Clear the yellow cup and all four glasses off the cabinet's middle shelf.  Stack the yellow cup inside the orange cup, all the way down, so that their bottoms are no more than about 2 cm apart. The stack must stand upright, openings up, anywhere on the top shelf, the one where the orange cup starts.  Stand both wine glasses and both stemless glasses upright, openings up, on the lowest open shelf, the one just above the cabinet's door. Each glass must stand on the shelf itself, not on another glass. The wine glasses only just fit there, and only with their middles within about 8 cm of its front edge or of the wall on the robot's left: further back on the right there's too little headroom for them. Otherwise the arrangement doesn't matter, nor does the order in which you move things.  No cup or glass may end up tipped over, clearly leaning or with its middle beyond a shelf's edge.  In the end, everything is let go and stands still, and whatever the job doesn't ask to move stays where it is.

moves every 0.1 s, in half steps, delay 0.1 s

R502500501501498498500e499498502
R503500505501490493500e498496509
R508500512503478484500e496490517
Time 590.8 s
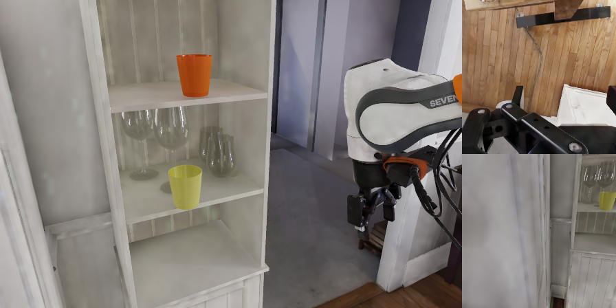C520 R577600395519598494420512442088e631506303

R512500523506464474500e493484530
R511496533508450465500e488478542
R507488545509438455500e483474554
R496480557511426447500e476468563
R482470568512416439500e466466571
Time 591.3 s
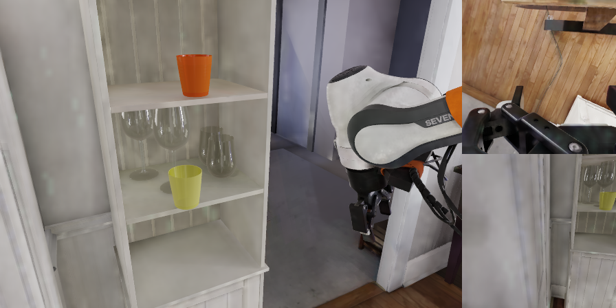C520 R579599400539592509444531423088e629503308

R464462577513408435500e457464576
R441452583514404428500e449466580
R414442584516400425500e440468580
R382434579519396422500e433470580
R350430567520396420500e426474576
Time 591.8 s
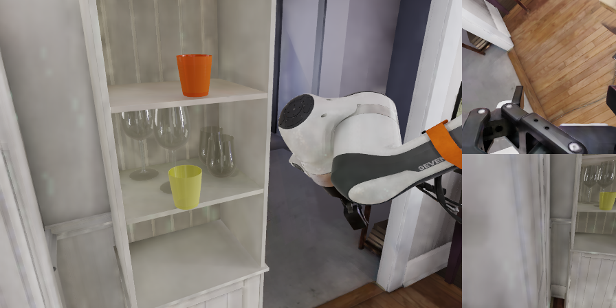C520 R566591416555564554523550417088e621498321

R320428550526396420500e421480569
R294430528529398422500e416484563
R274434501532400425500e413488555
R263440474534404429500e413494547
R263448447537408434500e414498540
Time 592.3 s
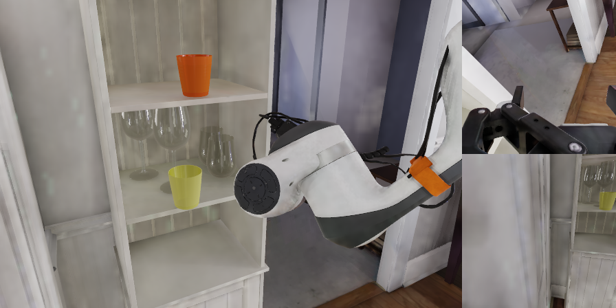C520 R532581419529532590583538459088e610495329

R269454424537414440500e416502531
R284462405538422448500e421504523
R306468395537432456500e426506516
R332474393535442464500e434508513
R361480402530452470500e443508509
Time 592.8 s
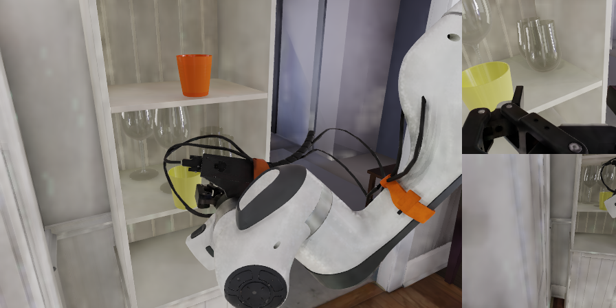C520 R493575402485509598598512514088e598496334

R393484419524462478500e455508507
R428486445517476486500e468506504
R459484471514488493500e480504502
R478484489511496496500
R488484498507498498500
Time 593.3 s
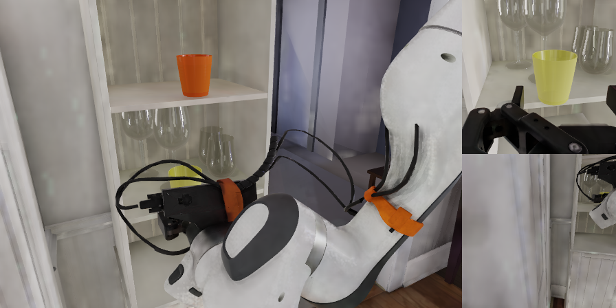C520 R480575391469502595595501531088e592496334

R492486501507500498500
R494486500
R494486500
R494490500
R496494502
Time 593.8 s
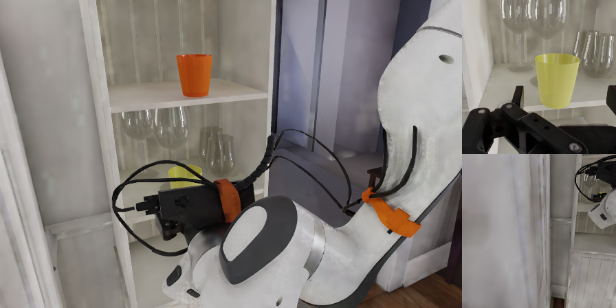C520 R479574390469500595595500531088e592497335

R499496502
hold
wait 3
R498500514
R494500529
R489500556
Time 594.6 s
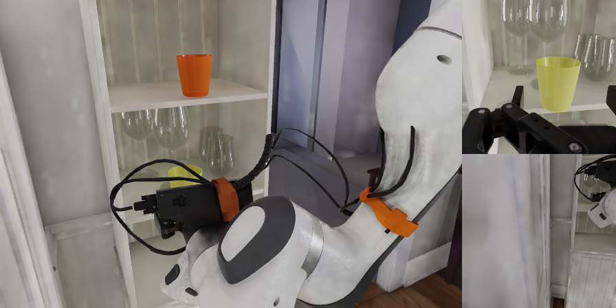C520 R479573392469499595595499531088e591497335

R481502578497502500500
R480506577
R476508582494502500500
R474510578494502500500
R476510566
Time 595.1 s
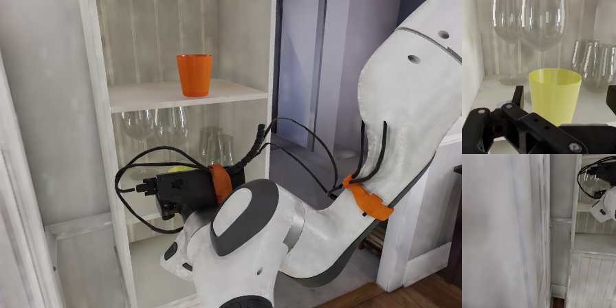C520 R477571406472497596596499528088e588497338

R475512558494498500500
R477512549494498500500
R478512542494498500500
R482510534494498500500
R483510527494496500500
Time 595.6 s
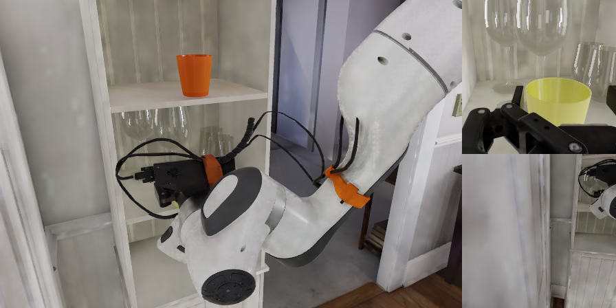C520 R474571415473497596596499527088e585498341

R485510521493496499500
R486510520493496499500
R488510521494496500500
R488508521494496500500
R489510519494496500500
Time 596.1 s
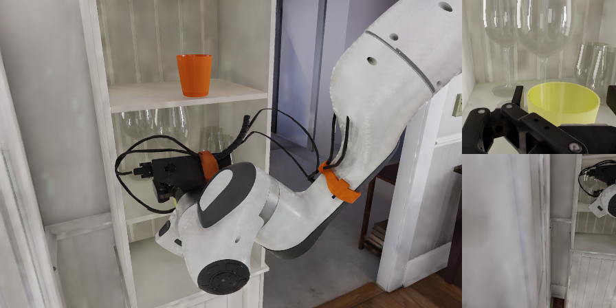C520 R473571419473497596596499527088e584499343

R491510514494498500500
R494510508494498500500
R493510505494496500500
R493510502494496500500
R496508502494496500500
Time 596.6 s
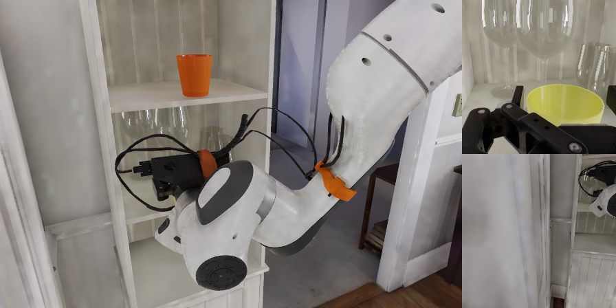C520 R472572420473498596596499527088e583499343

R496508502494496500500
R496506502
hold
hold
hold
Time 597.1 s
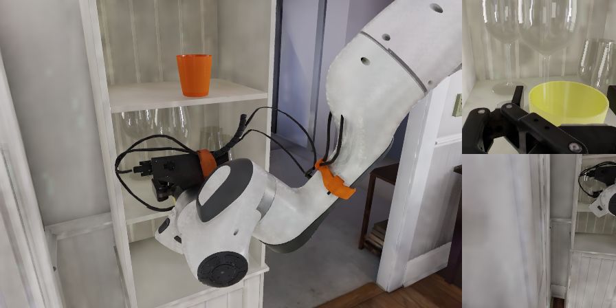C520 R471573421471500596596499529088e583499344

R501498496
R503498497
R503498497
R503498497
R504498498
R504498498
R504498498
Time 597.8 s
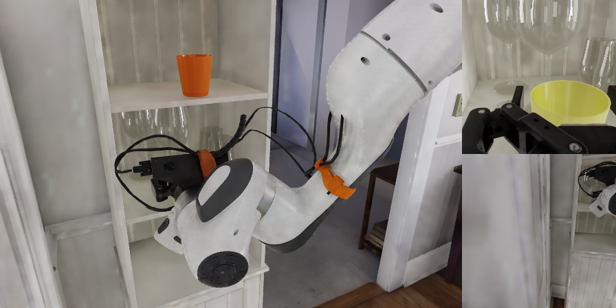C520 R471573421471500596596500529088e583499344

R504498498
R504498498500502500460
R504498498500502500460
R506500500500502500460
R504500501500502500460
R504502501500502500460
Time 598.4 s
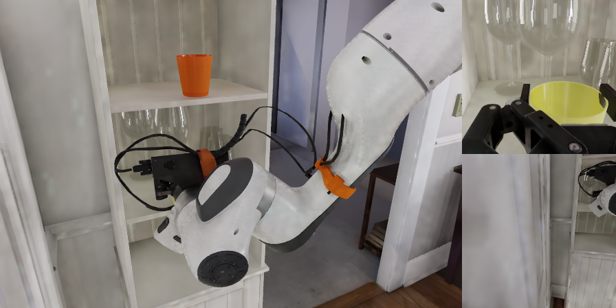C520 R471573421471500596596500529076e584499343

R504500501500502500460
R504500501
R504500501
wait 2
R505490494
R507480488
R525468467
R539458447500504500490
R538464451
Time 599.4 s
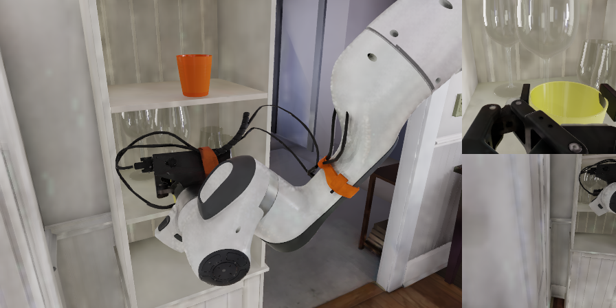C520 R473570418472500596596502528076e587498342

R548440449501506496490
R558420452502510494490
R559390464502512494490
R558368471502512494490
R553354484501510496490
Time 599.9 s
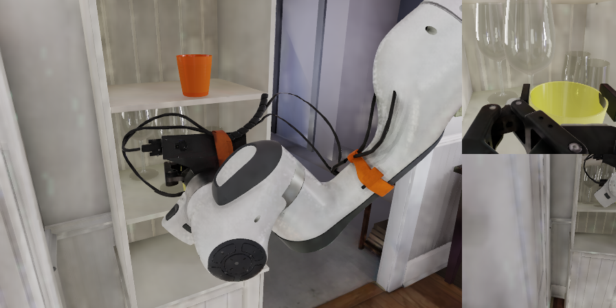C520 R482556411477500597597502523076e599496335

R548350493501510496490
R541352498500508494490
R533354504498508493490
R523362506497506495490
R518372507497506495490
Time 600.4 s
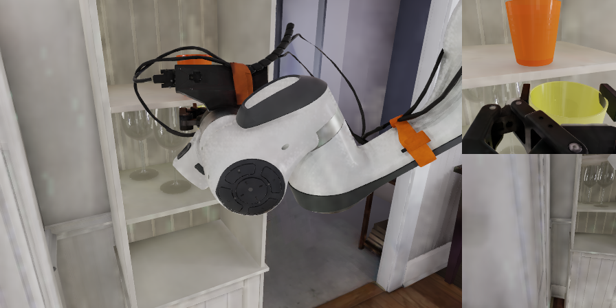C520 R492529411485498599599502515076e614495329

R506402505497502495490
R497430503495500493490
R489462501495498493490
R483482501495498493490
R480494502497498495490
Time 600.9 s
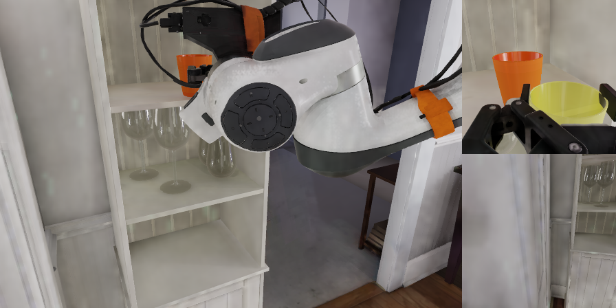C520 R496515411488498599599502512076e620496327

R479496500497498495490
R479496500497496495490
R479496500497496495490
R480498502497498495490
R483498504
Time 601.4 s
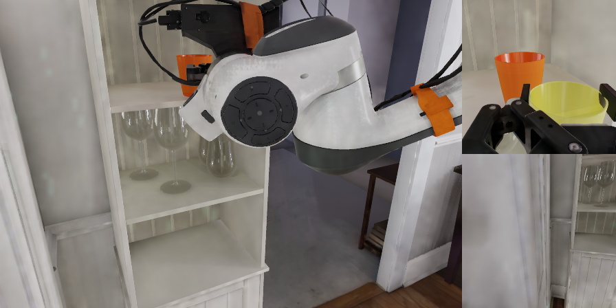C520 R495515411487499599599501513076e620496328

R486502504
R491502505
R495504503
hold
hold
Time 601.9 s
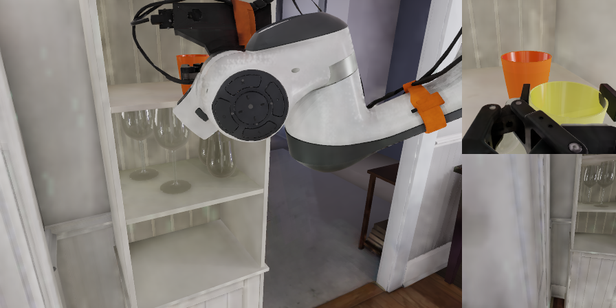C520 R492515411487500599599500513076e618496328

R506498500
R506498500
R506498500
R506498500
R506498500
R504498498
R504498498
R504498498
R505484494
R506470492504500501490
R510432482507500501490
R511398475513502500490
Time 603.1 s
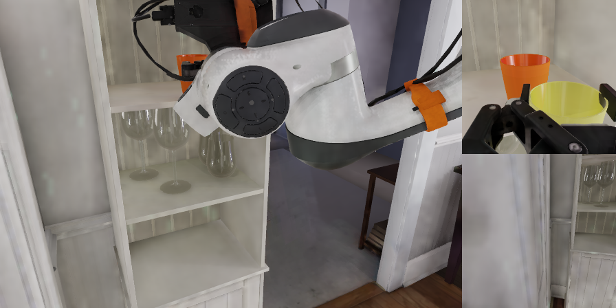C520 R493512411487499599599501513076e619496328

R509368474516502500490
R506354477518504500490
R489372507518506500490
R471394538516508500490
R452434567514508499490
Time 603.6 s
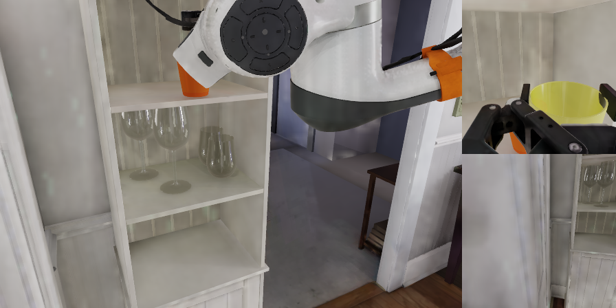C520 R494488409488491599599502513075e619496327

R433466583510506498490
R425488583508504496490
R426498576505502497490
R433498564
R441494552
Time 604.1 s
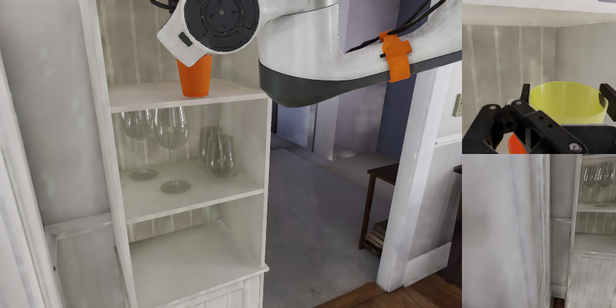C520 R487486421491490599600500509075e611495331

R448492543
R456492536506498500490
R461494530506498500490
R468496523506498500490
R470500520506498500490
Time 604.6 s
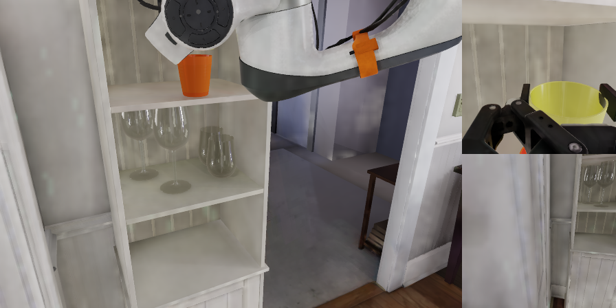C520 R483486427491490599600500509075e605495334

R473502519506498500490
R474504522507498501490
R475506523507498501490
R475506521507498501490
R477504515506498502490
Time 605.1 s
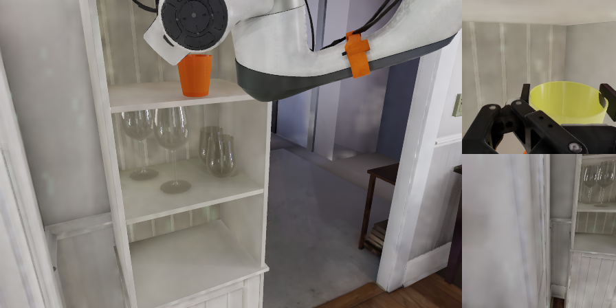C520 R482487429491490599600499509075e604495335

R478502510506498502490
R478498508506498502490
R481498507506498502490
R481498507506498502490
R482502506
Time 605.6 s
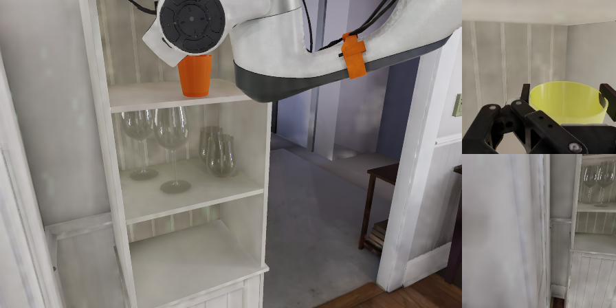C520 R481486430491489599600499509075e603495335

R486502504
R492500504
hold
R501498498
R503498497
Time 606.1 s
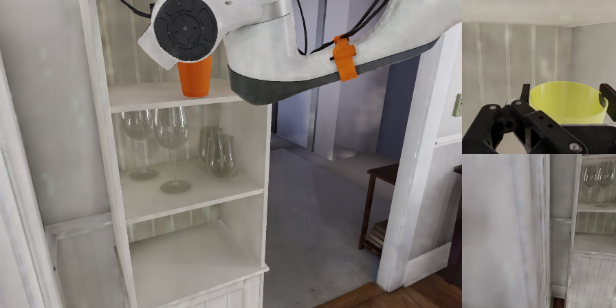C520 R479487431490487599600500510075e601495337

R502500494
R504500495
R503500497
R504500498
R506500500
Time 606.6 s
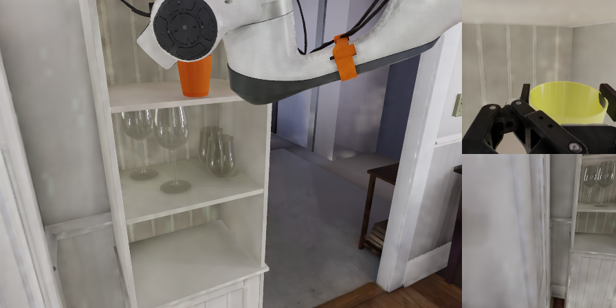C520 R478487431490488599599500510075e601495337

R506500500
R504500498
R504500498
R504500498
R504510498
R504518501
R503532503497500500490
R503542505
R502552510487500500490
R501560517478500498490
R500566516477500499490
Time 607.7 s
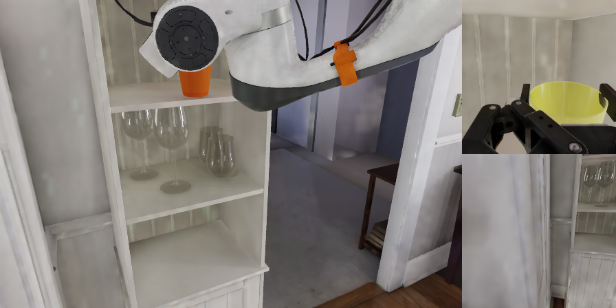C520 R479493432490492599600500510075e601495337

R498564512480500499490
R498554506484500497490
R495550503488500498490
R496546502490500499490
R496544502493500499490
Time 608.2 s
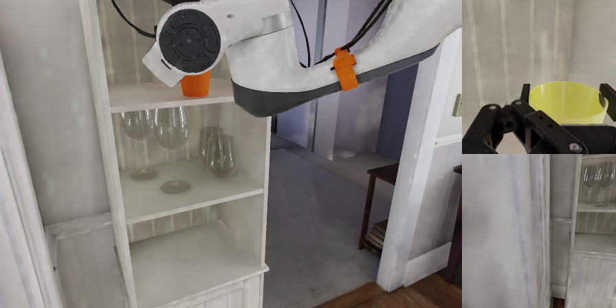C520 R479499433490497599600499510075e601495337

R496542502492500501490
R496536502493500502490
R494534500493500502490
R494534500
R494536500
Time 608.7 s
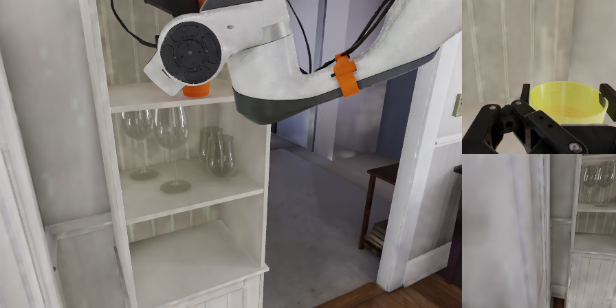C520 R479503433490498599600499510075e601495337

R495530503
R495524503
R496518502
R496516502
R496516502
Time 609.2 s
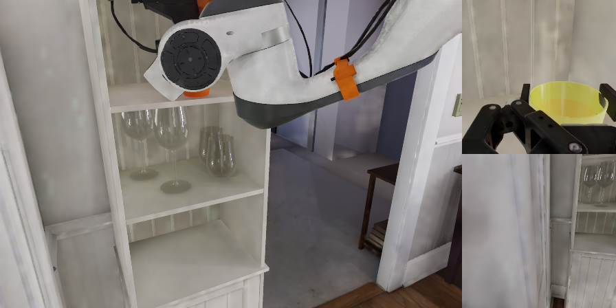C520 R479505433490498599600499510075e601495337

R496516502
R496512502
R497508500
R497504500
R497504500
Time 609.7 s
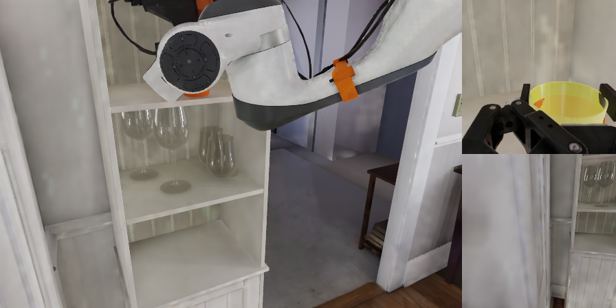C520 R479506433490499600600500510075e600495337

R497504500
R497504500
R497504500
R497504500
R497504500
R497504500
R497504500
R497504500
R497502500501500498514
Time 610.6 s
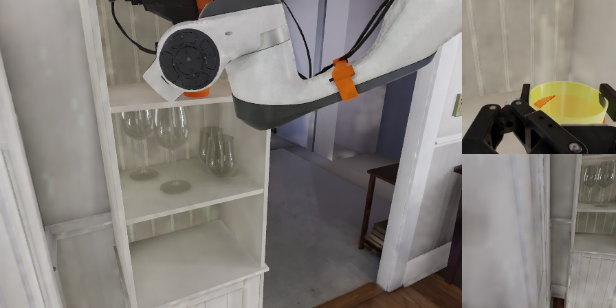C520 R479506433490500600600500510075e600495337

R497502500501500498513
R497500500501500498513
R500494500501500498507
R506470500
R508448496
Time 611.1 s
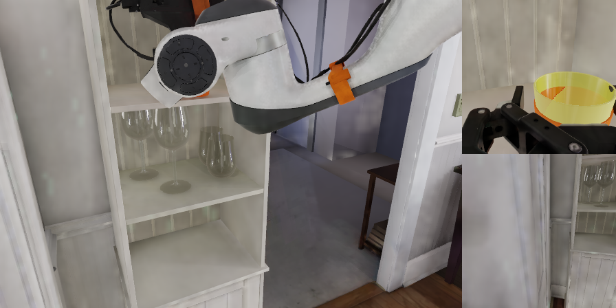C520 R477509434490502599599499510088e599495338

R511432483
R513424472
R519438443
R526452420
R534464413507504498500
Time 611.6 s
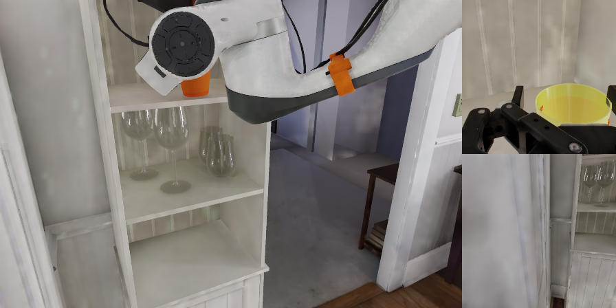C520 R475503429488503599599501512088e600495337

R545490412507506498500
R555514418507506498500
R561524431507506498500
R565540453507506501500
R570552470509508502500
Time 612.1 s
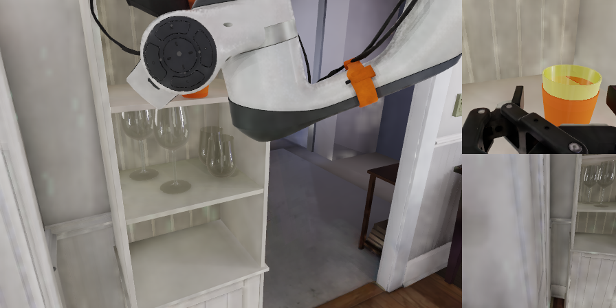C520 R478510414487504599599499513088e604495334

R572562482507508504500
R564542489507506504500
R562540495510506503500
R561540499510506503500
R561550505512506505500
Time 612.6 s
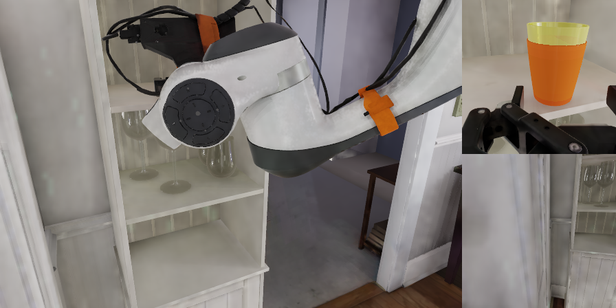C520 R483526414489506599599499511088e606495333

R554532504512504505500
R552532507513504503500
R552532510515502504500
R552542512515502504500
R547524513516502506500
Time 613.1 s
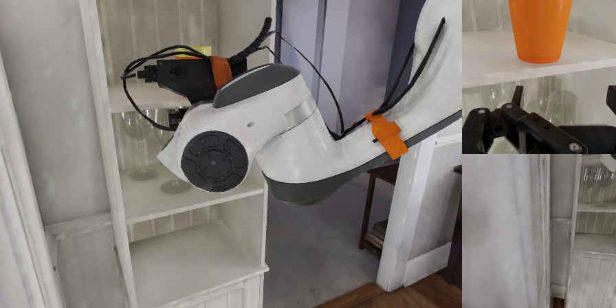C520 R488540414491507599600499509088e606495332

R544528513516500503500
R542532515516500503500
R543544518516500503500
R534530515515500504500
R531534519515500504500
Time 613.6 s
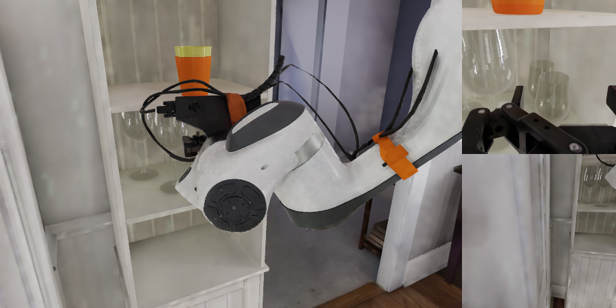C520 R494553416491507599600499509088e605495333

R529538522515500504500
R531548526516500503500
R526530522516500503500
R516530534516500503500
R508528546515498504500
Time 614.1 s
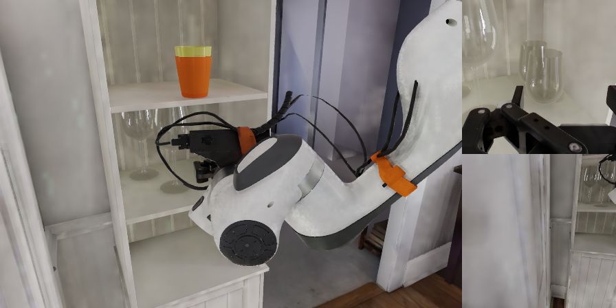C520 R498567419492507599600499508088e600495335

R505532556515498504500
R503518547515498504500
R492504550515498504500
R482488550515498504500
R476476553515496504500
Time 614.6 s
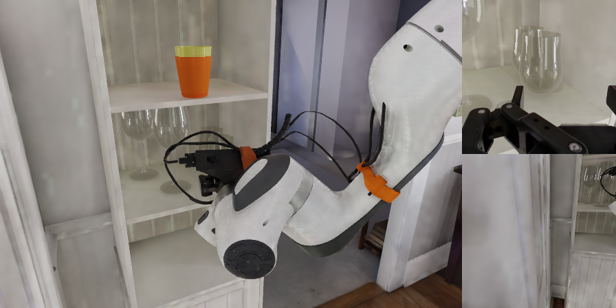C520 R499576426493506600600499507088e594496339

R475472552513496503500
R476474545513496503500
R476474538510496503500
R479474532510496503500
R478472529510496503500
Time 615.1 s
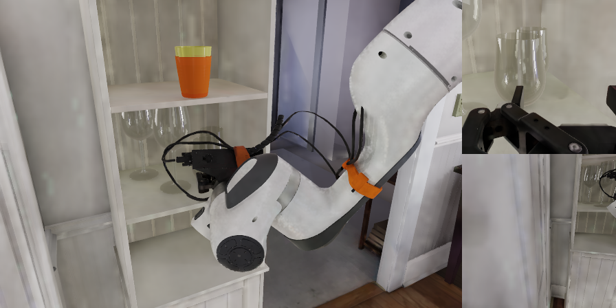C520 R497577433494504600600498506088e589497343

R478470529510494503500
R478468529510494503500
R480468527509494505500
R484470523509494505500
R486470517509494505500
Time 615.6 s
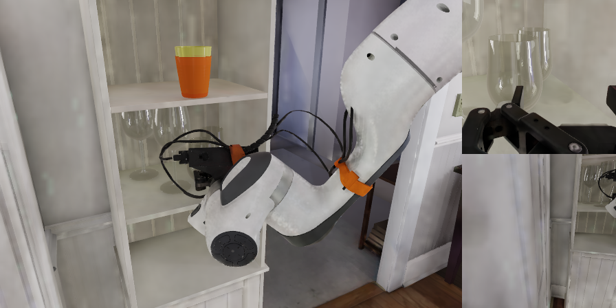C520 R495577436494504600600499506088e587498344

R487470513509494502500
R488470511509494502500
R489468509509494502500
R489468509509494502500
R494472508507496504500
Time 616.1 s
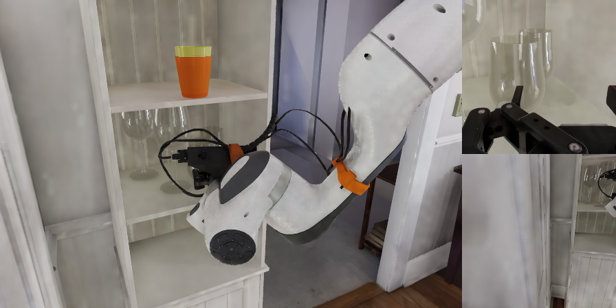C520 R494576437493503600600499507088e587498345

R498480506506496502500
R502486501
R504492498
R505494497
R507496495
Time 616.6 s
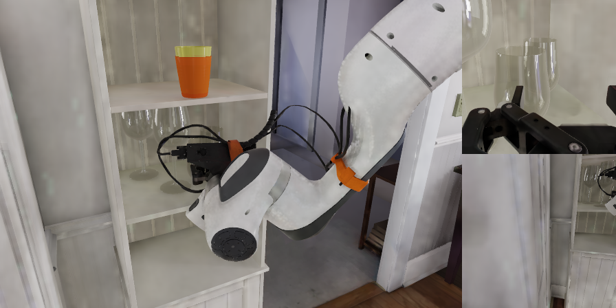C520 R493573438492500600600500508088e587498345

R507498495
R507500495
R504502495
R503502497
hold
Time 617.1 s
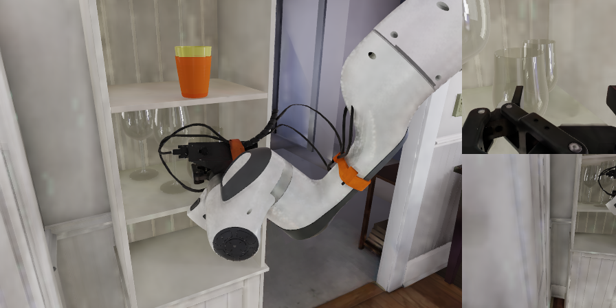C520 R494573438492500600600500508088e588498344

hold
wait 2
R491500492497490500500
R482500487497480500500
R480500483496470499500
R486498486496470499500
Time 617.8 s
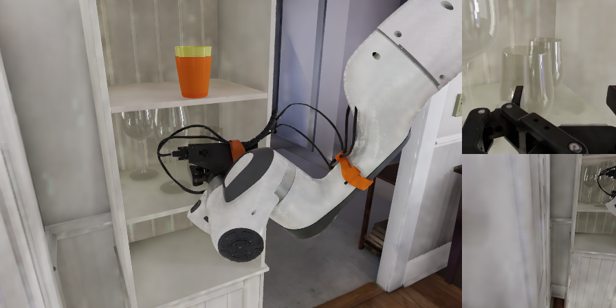C520 R490574436483501599599500517088e590497343

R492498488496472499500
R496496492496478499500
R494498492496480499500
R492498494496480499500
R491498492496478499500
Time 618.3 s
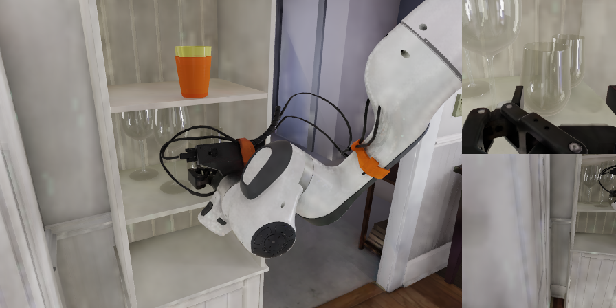C520 R488574433468504594595499533088e596496341

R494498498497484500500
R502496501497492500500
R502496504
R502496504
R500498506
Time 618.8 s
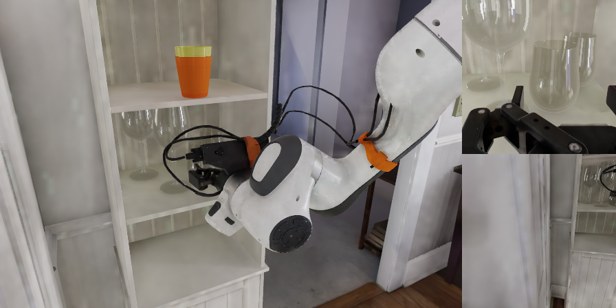C520 R487574432461505592592500539088e598495340

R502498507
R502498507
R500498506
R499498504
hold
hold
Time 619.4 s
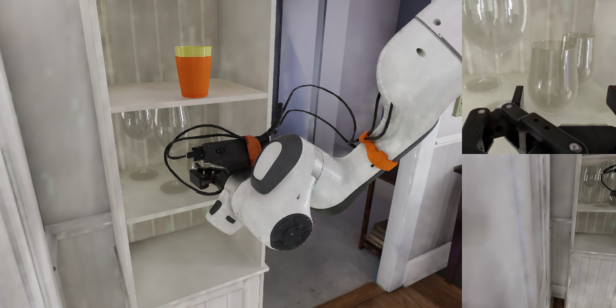C520 R488573433461505592592500539088e599495340

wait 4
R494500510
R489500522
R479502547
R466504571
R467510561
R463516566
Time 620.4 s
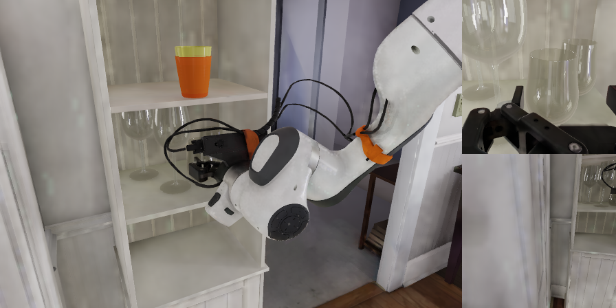C520 R486571439461505592592500539088e597496342

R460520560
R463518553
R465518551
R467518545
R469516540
